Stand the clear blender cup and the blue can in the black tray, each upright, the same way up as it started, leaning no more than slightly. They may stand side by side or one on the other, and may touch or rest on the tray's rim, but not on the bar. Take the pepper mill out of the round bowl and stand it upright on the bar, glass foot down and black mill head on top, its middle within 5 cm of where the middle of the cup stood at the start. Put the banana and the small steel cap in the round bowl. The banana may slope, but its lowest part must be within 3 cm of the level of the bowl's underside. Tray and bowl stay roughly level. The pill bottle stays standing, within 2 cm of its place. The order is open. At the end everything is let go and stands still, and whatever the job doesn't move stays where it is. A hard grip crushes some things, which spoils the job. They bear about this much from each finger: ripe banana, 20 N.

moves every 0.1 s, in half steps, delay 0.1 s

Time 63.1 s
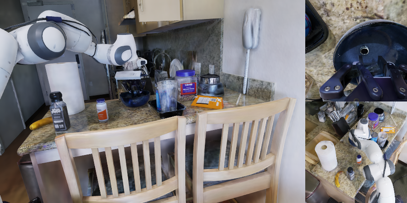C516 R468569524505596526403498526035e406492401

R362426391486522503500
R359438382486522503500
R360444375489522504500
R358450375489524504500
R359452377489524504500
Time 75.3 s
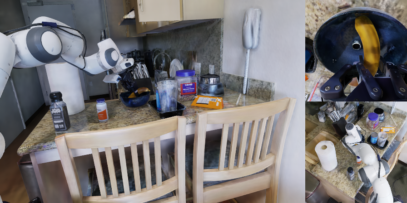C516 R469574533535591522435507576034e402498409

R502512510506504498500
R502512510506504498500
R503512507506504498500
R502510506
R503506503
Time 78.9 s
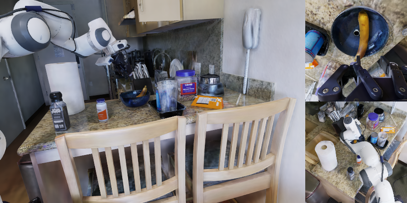C516 R464549530537590523436506577045e398489402

R503502503
R503502503
hold
hold
hold
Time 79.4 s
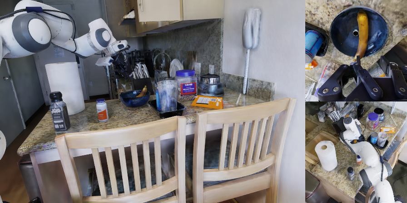C516 R464550531537590524436506577045e398489403

hold
hold
hold
hold
hold
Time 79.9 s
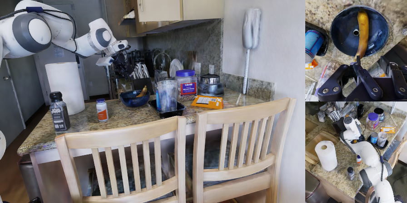C516 R464549531537590524437506577045e399490403

hold
hold
hold
hold
hold
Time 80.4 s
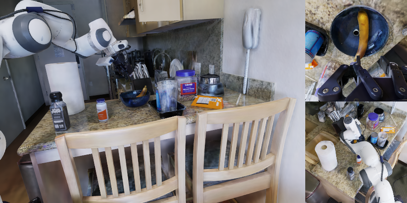C516 R464549531537590524437506577045e399490403

hold
hold
hold
hold
hold
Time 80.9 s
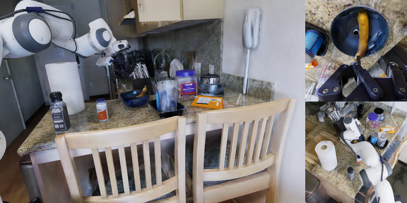C516 R464549531537590524437506577045e399490403

done
